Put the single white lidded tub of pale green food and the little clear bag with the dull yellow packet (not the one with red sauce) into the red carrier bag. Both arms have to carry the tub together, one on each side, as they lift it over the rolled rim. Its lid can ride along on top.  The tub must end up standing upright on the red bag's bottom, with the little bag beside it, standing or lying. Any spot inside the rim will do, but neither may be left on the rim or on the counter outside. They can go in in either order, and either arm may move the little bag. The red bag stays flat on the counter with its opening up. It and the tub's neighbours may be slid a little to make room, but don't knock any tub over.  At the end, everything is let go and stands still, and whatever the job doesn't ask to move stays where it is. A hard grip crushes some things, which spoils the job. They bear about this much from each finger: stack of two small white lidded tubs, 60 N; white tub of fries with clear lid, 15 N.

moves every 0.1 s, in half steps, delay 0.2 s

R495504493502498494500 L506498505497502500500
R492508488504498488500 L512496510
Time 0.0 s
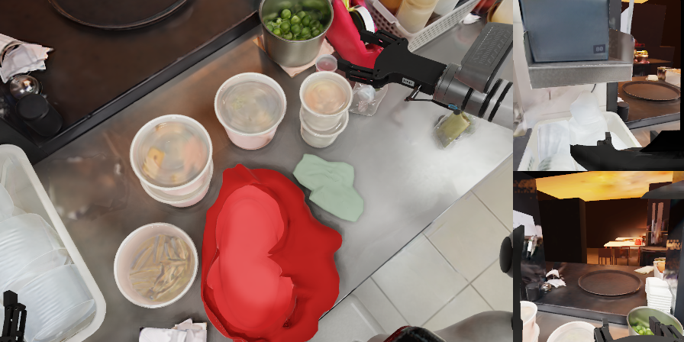C569 R538635353422526557559499581062e606654272 L412638255463528589592498539062e475655174

R485514477508496478489 L522494518494504501500
R481520472511494470489 L528494520493506499500
R478522467511486468485 L533490526490510500500e465484495
R479522465510478469490e527474540 L537490530487510500500e457478499
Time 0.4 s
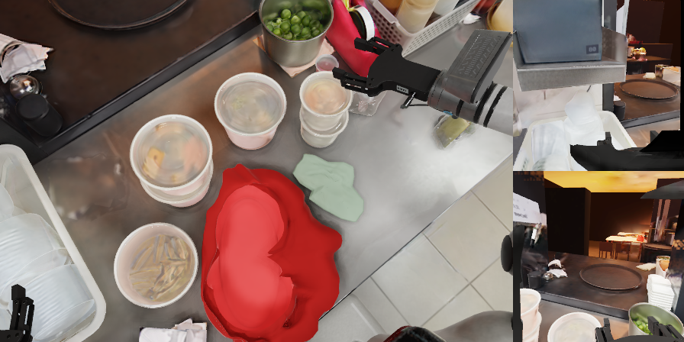C569 R535638350424533556556489582055e607653274 L415637257465530589593499537062e473655175

R480520468507476469487e527466550 L540488533485510503500
R480520468504478470491 L545488536486510501500
R480518468502480466488 L547488538486512501495
R480518468502482463492 L547488538486514501495
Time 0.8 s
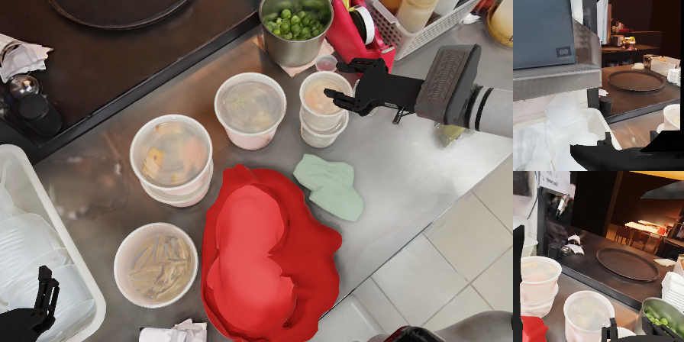C569 R531643342425547547540474588039e610648282 L424636264472539588595500530062e465650176

R483514473505486463489 L545488539486514501500
R483514476505490463492 L547490541486512501500
R484512479506496461490 L545492539486510501500
R485510480507500462494 L544492541487508503500
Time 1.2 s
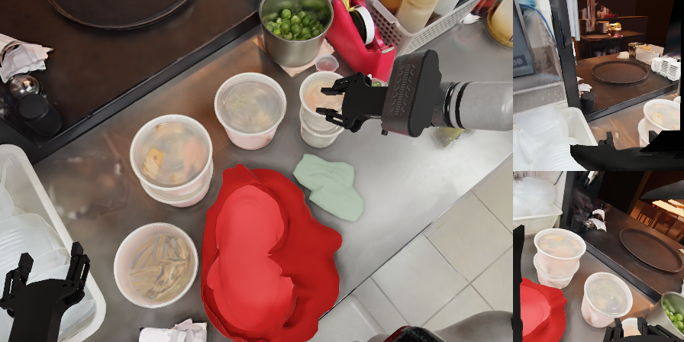C569 R527648335435566539521467592025e606637297 L434634272481548586598502521058e455643184

R484508485513502464491 L544492541490508502500
R486510486518504465494e428422547 L546492542490508502500
R484514487524502468493e432428533 L544496541489508501500
R487514494530498470495 L546494542487510500500
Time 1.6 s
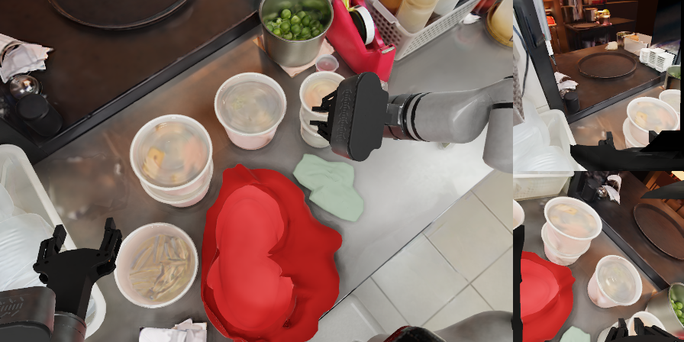C569 R524652330456579543512458590014e592625310 L444633281486555582599503515058e449636195

R483522492530492475495 L546496542487510500500e486452546
R480530489528488479500 L546496542489510501500e489454540
R483538496525482482500e473480501 L543496542490510502500
R483544502525478482500e491476505 L544498544490510500500
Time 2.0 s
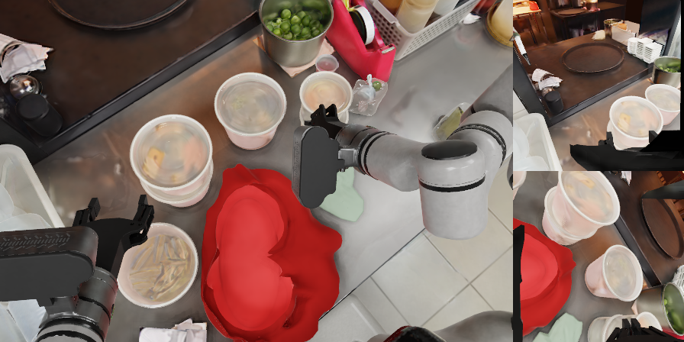C569 R522657329472576558499439579004e578616313 L454634289492563577600504508058e447627207

R493542515522482476496 L547500543490510500500
R493544515515490471500 L549502545490510500500
R493548515514492467500 L547502543490508500500
R493544512511492470500e456488490 L541502538491506498500e511468534
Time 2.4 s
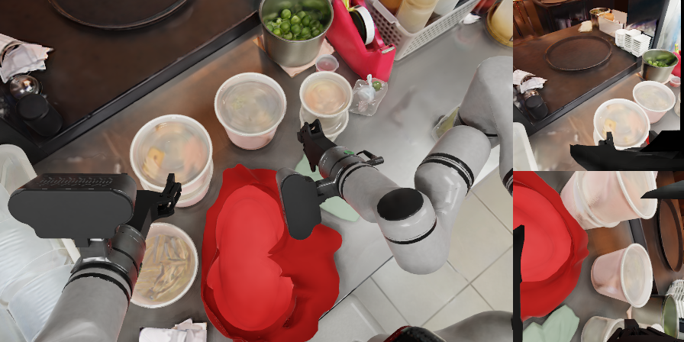C569 R520667330477571567478429567000e573614313 L463634298497569572600504500058e448620216

R494530508505494481500e470482496 L528500525496506499500e505476519
R494522508505494484500 L517498517497504500500
R497524510507496482500 L516502515496504499500
R496524505504496485500 L517500514
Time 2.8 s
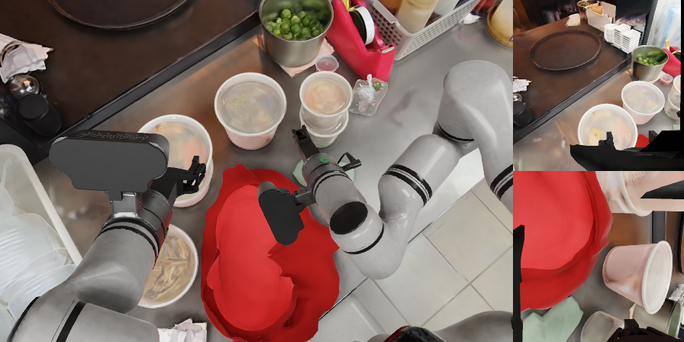C569 R520675333487569571462431561000e566613311 L471635304500573568600503496058e451615223

R495518503503496490500 L514502511497502500500
R496514505503498493500 L511502509
R496512502503498493500e481490495 L508500509497502500500
R496512502502496491500e481488495 L508500509
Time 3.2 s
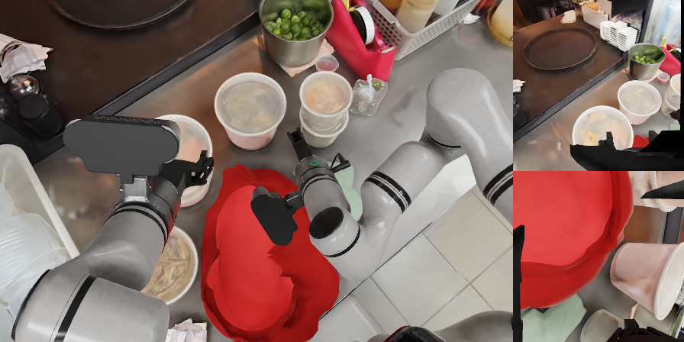C569 R520679335493568573454433558000e562613309 L473635307502575567600503494058e452614225

R496512505502496491500 L511500509
R499514504505498491500 L511502509497502500500
R498510499502498494500 L506502505
R497502497 L503500503
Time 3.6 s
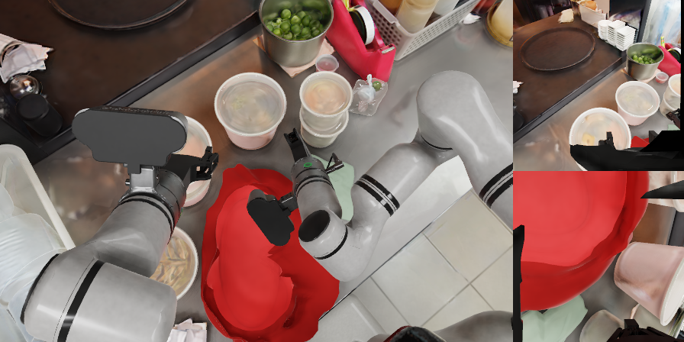C569 R519681336496567574449435556000e560612308 L475636308502576565600503493058e453612227

hold
hold
R499510507
R500520516
R505530529500504500500
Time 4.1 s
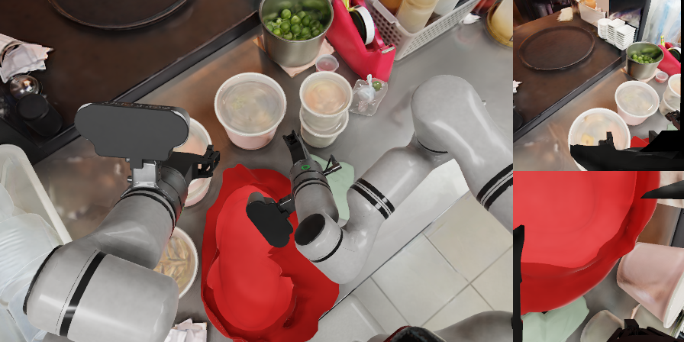C569 R519682336496566575447435555000e559613308 L475636309502576565600503493058e454612228

R504536534
R502536532
R502536530
R503532528
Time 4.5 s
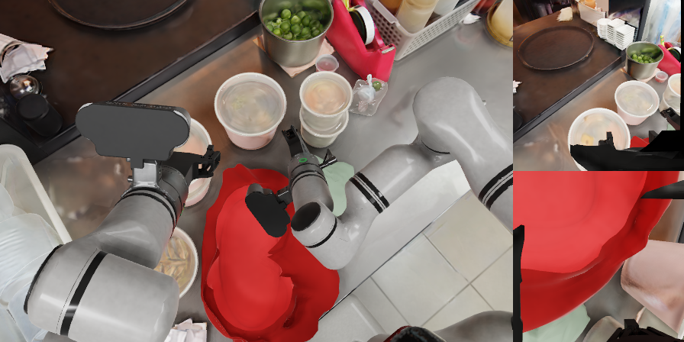C569 R519689342497566575448435556000e561615308 L475636309502576565600503493058e454612228

R504530527500502500500
R513518518500506500500
R522506508500508500500
R525502504500508500500e516516500
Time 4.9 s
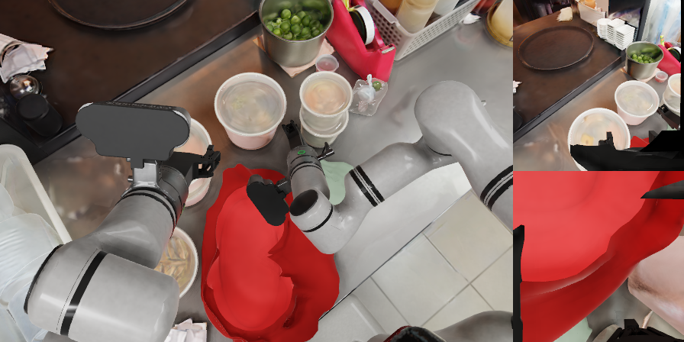C569 R520694347498566575449435556000e563617308 L475636309502576565600503493058e454612228

R529500505500510500500e517516501
R523502503500506500500
R517502501501504498500
R517500504501506498500
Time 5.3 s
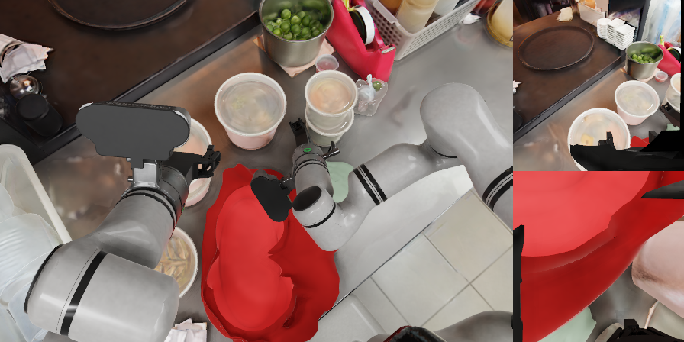C569 R524695348502566575452435559000e565619308 L475636309502576565600503493058e454612228

R520500504501506498500
R516502503
R516502503498506499500
R519500505498506499500
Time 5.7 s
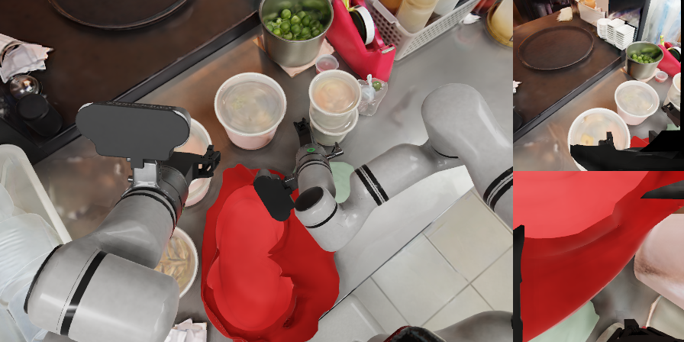C569 R527695348504566575453435560000e566620309 L475636309502576565600503493058e454612228

R522500505501506498500
R516500503
R507500501
hold
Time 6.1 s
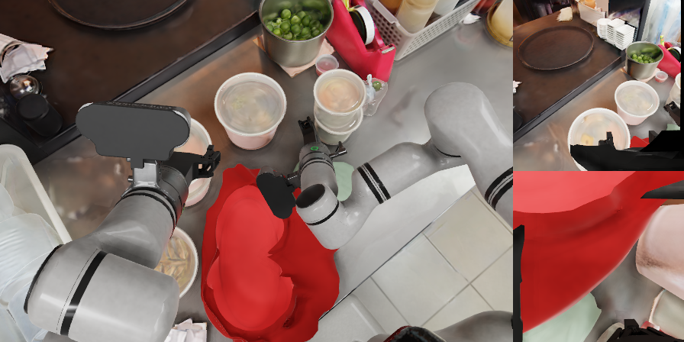C569 R529695349506566575455435561000e567620309 L475636309502576565600503493058e454612228

hold
R495490493
R486480489
R476460476493494505500
R472448465489488507500
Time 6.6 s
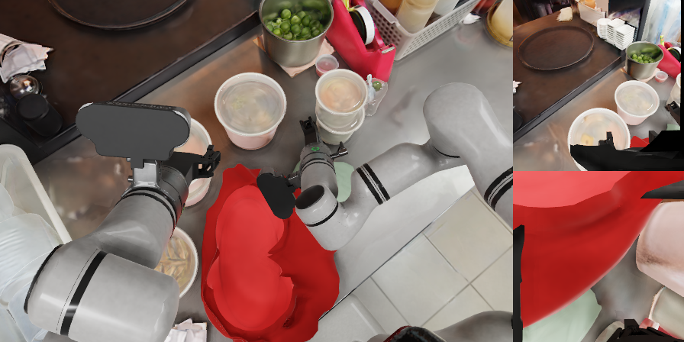C569 R529693348507566575455435561000e566619309 L475636309502576565600503493058e454612228

R486460486496494505500
R487458487492490507514
R483444476486484511506
R489448488490488510500
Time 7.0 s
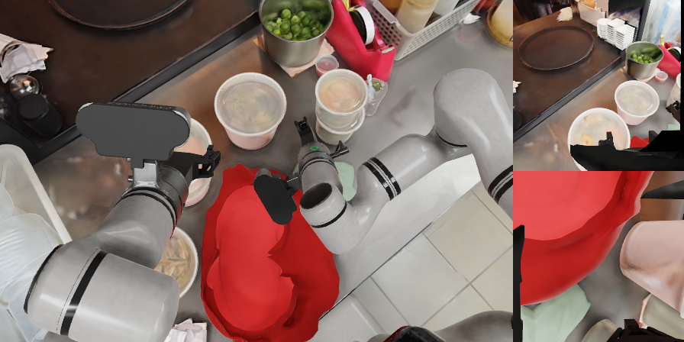C569 R525685343500570571454437562001e567614311 L475636309502576565600503493058e454612228

R488450506488486508500 L506504502
R479442514486482511505 L511508506
R488454518491490511506 L509504505
R489460527491490508513 L512508507498498499500
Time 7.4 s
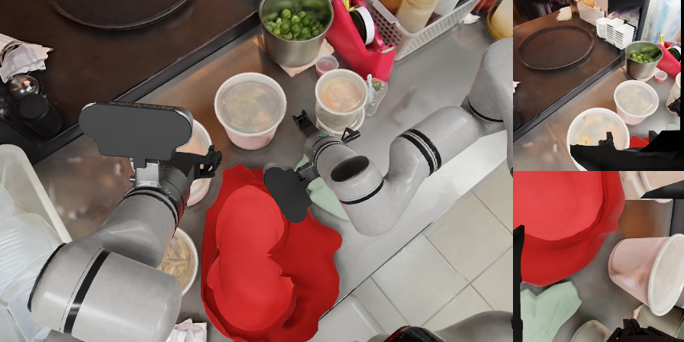C569 R521675340487577563450440563002e575605315 L476636309502576565600503492058e454612228

R480454535485484509511 L518514512
R483452543488490511507e554474503 L520514511497498500500
R485458544487488513509e555484498 L529522515496496502500
R479460545483482512508 L539530521494496501500
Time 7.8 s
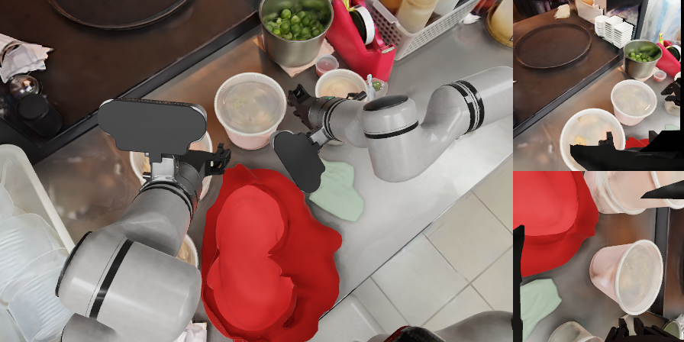C569 R517666346476581554447442562015e587597317 L479639311502577564600503493058e457613230

R488470537490492510505 L531520515
R489484530488490511505 L529524518497498500500
R486490533483480512505 L537538525494494501500
R493490531488492511500 L533528516
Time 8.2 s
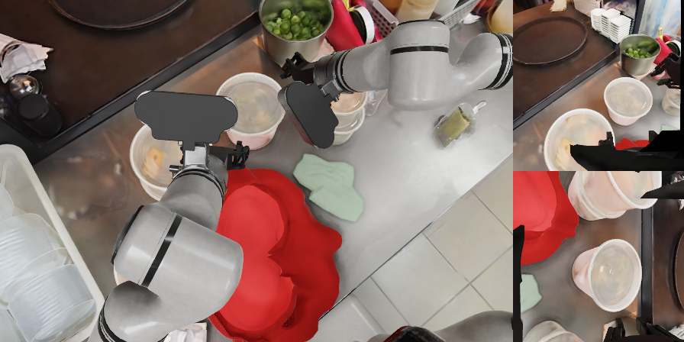C569 R514659353465583543444445562024e595594317 L485644314501579561600503495058e462613234

R492504522488492511500 L527530517497498500500
R490514525484482513500 L527546524494496501500
R495512519487492510500 L526534516
R490512512487492510500 L516530515497498500500
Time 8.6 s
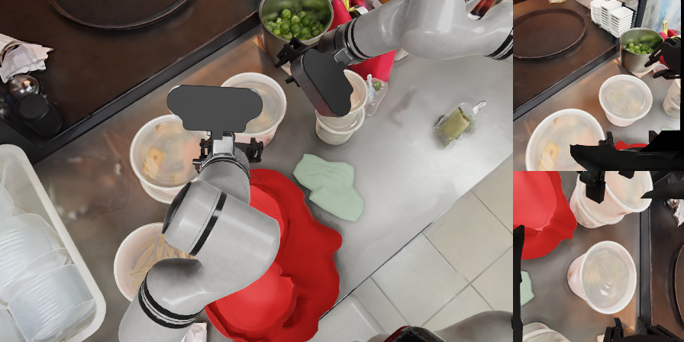C569 R512659359455584531440446560027e599596316 L491651319498581558600504497058e467614237

R488512518488484511500 L511538519497496500500
R492514519487488510500 L514540514496496499500
R491512511487490510500 L510530513
R488506508490492510500 L505526509497498500500
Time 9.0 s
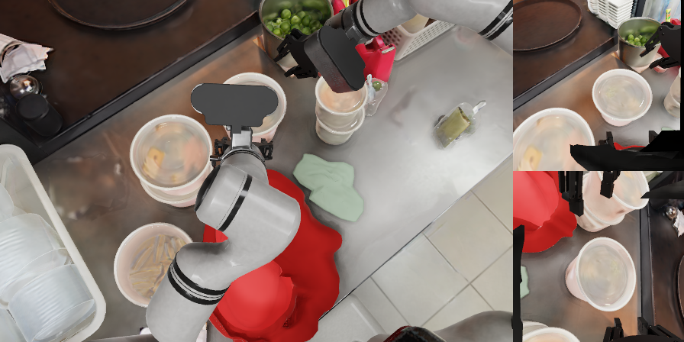C569 R512662364448583519438448559027e597600316 L495659322498583556600504499058e471616239

R491506508492492507500 L502522507e499492502
R489504507493492505500 L502516507e494490501
R489500504493496505500 L497508507
R489500501496496505500 L495510506
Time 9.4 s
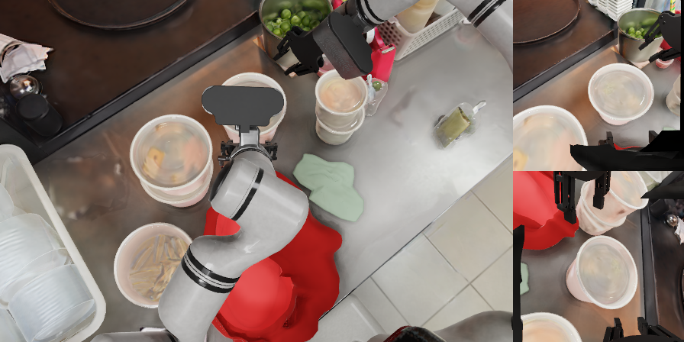C569 R512665367443582510437449558027e592602317 L497665324497584554600504499058e473617239

R491500505496494505500 L496512505499498502500
R492502507495496503500 L497516503
R487498503496496505500 L500512503
R488496498 L499506502e494490501
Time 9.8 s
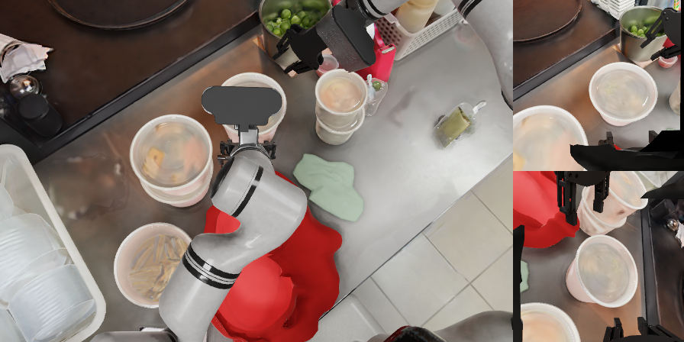C569 R512666368441581505436450558027e586602317 L496667325496584554600504500058e473616239

R493496499 L497502500e493488502
R494496501 L495494503
R494498501 L496498502
R496498499
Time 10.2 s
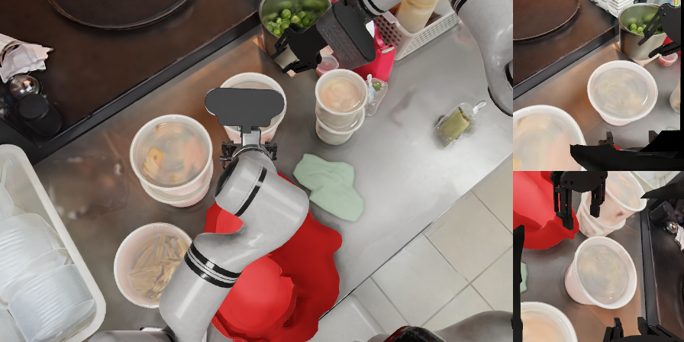C569 R511666368440580503436449557027e582601317 L497669325496584553600505500058e473616239

hold
hold
hold
hold
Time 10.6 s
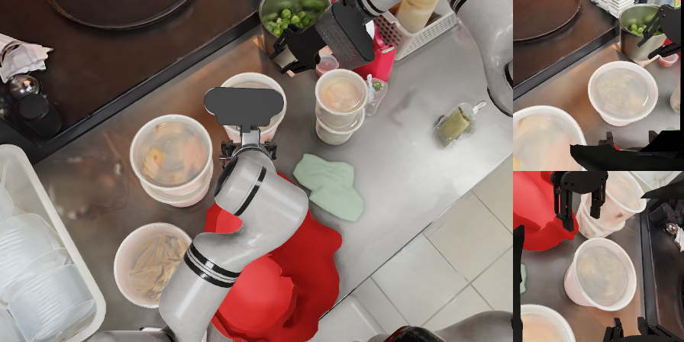C569 R510666368440580503436449557027e582602317 L496668325496584554600505500058e473616240

hold
R503514497499502502500 L499510504497500503500
R505528491497502503500 L500520510499500507500
R504542488 L503528515500500510500
R499546489 L505534519499500507500
R493544487 L505532519
R492544488 L503530518e509492505
